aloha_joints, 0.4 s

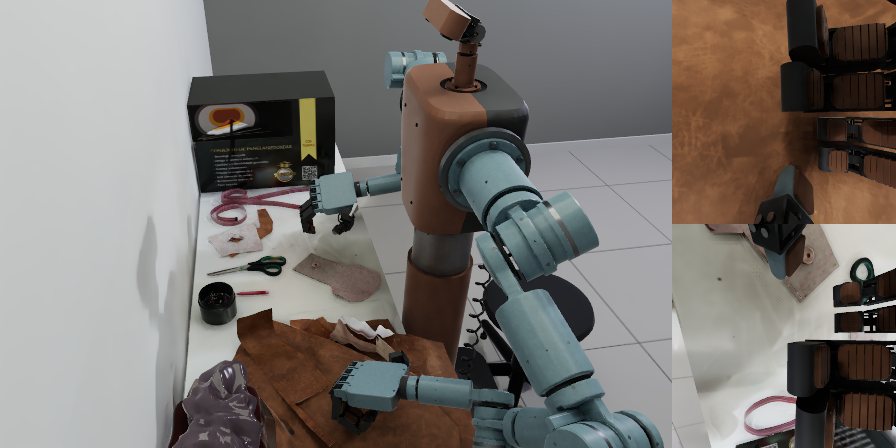R joints 92 -84 3 101 -78 -91 -119, 265 -198 104, -9 -25 -96, -91 40 -2, 48, tips -73 -71 110, -82 -129 117, -60 -142 115, -14 -81 61, 5 -92 53. L joints -58 -24 -53 115 -74 38 -129, 234 338 33, -9 18 -98, 99 -8 -10, 21, tips -71 83 100, -71 112 107, -48 122 106, -12 83 62, 8 92 53. Camera 356 1006 943, -8 -82 -56, -99 10 0
[-1.020, -0.418, -0.923, 2.015, -1.297, 0.655, -2.252, 0.15, -0.071, 0.083, 0.100, -0.071, 0.112, 0.107, -0.048, 0.122, 0.106, -0.012, 0.083, 0.062, 0.008, 0.092, 0.053, 1.609, -1.471, 0.049, 1.759, -1.355, -1.586, -2.069, 0.33, -0.073, -0.071, 0.110, -0.082, -0.129, 0.117, -0.060, -0.142, 0.115, -0.014, -0.081, 0.061, 0.005, -0.092, 0.053]

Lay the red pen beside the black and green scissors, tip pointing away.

[-1.011, -0.410, -0.918, 2.019, -1.299, 0.659, -2.253, 0.13, -0.071, 0.083, 0.100, -0.071, 0.112, 0.107, -0.048, 0.122, 0.106, -0.012, 0.082, 0.061, 0.008, 0.092, 0.053, 1.615, -1.478, 0.051, 1.756, -1.350, -1.583, -2.072, 0.35, -0.073, -0.072, 0.109, -0.082, -0.128, 0.117, -0.060, -0.142, 0.115, -0.014, -0.082, 0.062, 0.005, -0.092, 0.053]
